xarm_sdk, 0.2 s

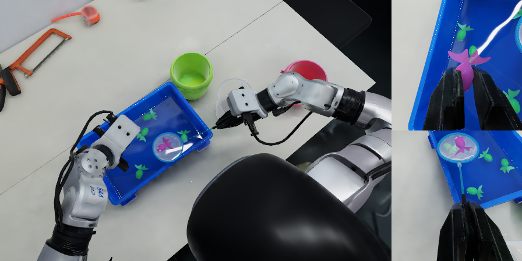R 211 -140 153, 33 75 -57, 92 -39 1, 4. L 339 41 144, 37 -56 -74, -93 -17 -33, 13. Camera 96 39 726, 24 -21 -95, -66 -75 0
right.set_servo_cartesian([211.1, -139.8, 152.7, 179.2, -55.2, 67.5])
right.set_gripper_position(44)
left.set_servo_cartesian([339.0, 41.0, 144.5, -155.8, -35.5, -94.5])
left.set_gripper_position(142)

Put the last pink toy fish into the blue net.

right.set_servo_cartesian([211.3, -139.5, 152.9, 179.2, -55.2, 67.5])
right.set_gripper_position(0)
left.set_servo_cartesian([311.5, 26.8, 143.6, -159.7, -36.0, -99.1])
left.set_gripper_position(66)
